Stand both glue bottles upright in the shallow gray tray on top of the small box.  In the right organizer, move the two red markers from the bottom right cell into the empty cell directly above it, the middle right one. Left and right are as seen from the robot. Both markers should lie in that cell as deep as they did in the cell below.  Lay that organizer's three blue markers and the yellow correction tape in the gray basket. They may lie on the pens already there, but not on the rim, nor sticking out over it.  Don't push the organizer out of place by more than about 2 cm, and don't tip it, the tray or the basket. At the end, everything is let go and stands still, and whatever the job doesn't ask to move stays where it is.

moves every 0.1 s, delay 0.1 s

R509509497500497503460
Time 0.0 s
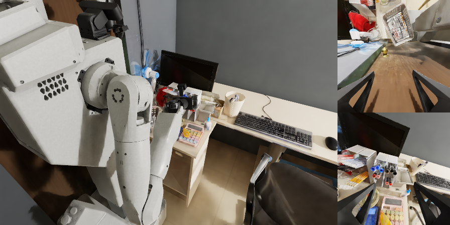C538 R531651471545533583589474462089e473677332 L424588512502600498451499413089e391474428

R519518494501495507460
R528525489500495507460
R526528488499494508478
R524526488500494507494
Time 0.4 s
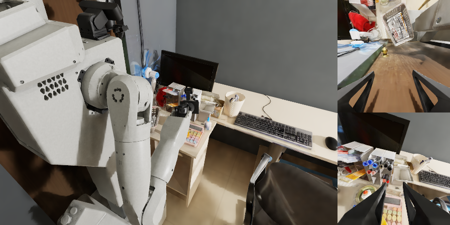C538 R539658467534537586594483470032e476675328 L424588512502600498451499413089e391474428

R526524487500495506500
R525525486499495506500
R525525486499495506500
R526523486499496506500
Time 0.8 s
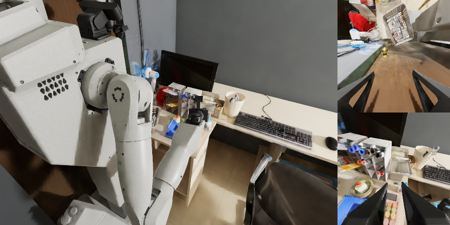C538 R549667462524540588597491477032e481673324 L424588512502600498451499413089e391474428

R523522487499496505500
R519517489500497504500
R515514491500498503500
R510509495
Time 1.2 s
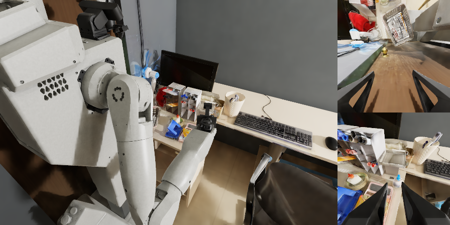C538 R557675457518542589598497481032e486671321 L424588512502600498451499413089e391474428

R507507501500499501500
R505506505e509500503
R506506506500499501500
R505504507
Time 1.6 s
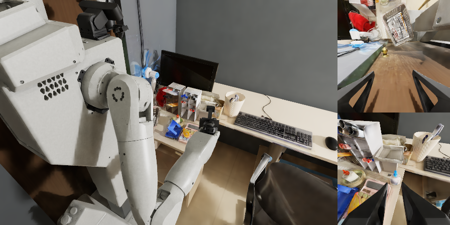C538 R559678457517544588598498482032e488670321 L424588512502600498451499413089e391474428

R506502506
R505502506501499501500
R504503506
R504501506
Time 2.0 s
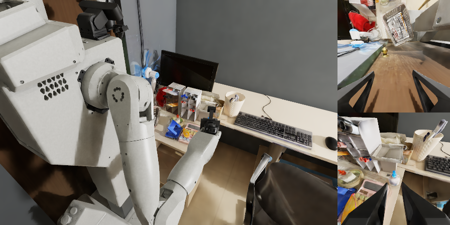C538 R561680459516544588599499483032e490670322 L424588512502600498451499413089e391474428

R502499504
R501498503
R501499502
R501499502
R501498502
R501498502
R500498501
